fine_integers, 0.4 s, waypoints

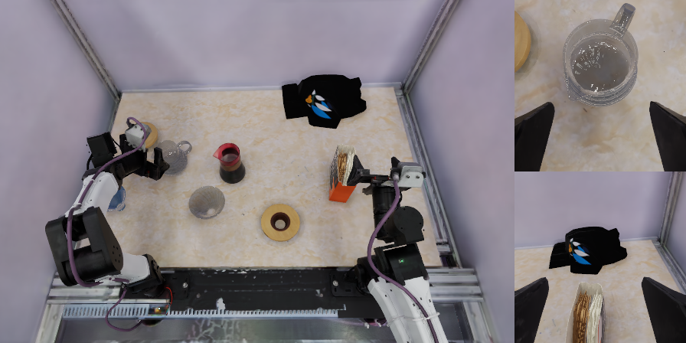R 243 -298 285, 98 -5 19, -4 -100 -7, 91. L 365 329 113, 73 -38 -57, -44 -90 3, 91. Camera -157 -31 955, 49 3 -87, 0 -100 -4
24343,-29788,28453,-19891,1231,-24089,9140,36480,32875,11263,25258,-5707,13091,9097

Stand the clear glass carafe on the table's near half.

24342,-29788,28464,-19886,1232,-24092,9140,37482,32476,11490,25028,-6677,12816,9097
